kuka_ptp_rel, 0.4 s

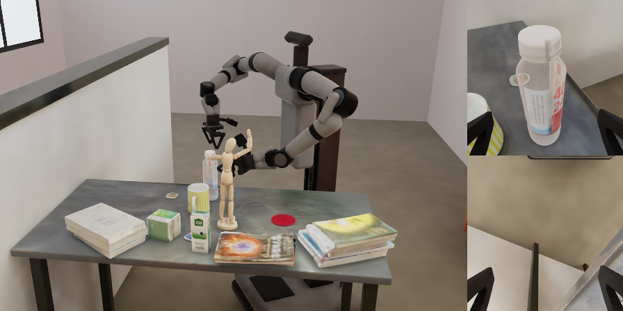R joints -30 78 -39 -136 -36 -46 -73, 304 -174 135, 0 3 -100, -1 100 3, 89. L joints -27 88 -70 -126 40 -27 -4, 355 137 152, 62 -73 -29, -77 -64 -2, 89. Camera 921 1758 819, -32 -88 -34, -94 35 0

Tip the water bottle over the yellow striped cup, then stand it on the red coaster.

L: PTP_REL {A1 -0.14, A2 -1.80, A3 0.32, A4 0.87, A5 0.11, A6 0.93, A7 0.37}
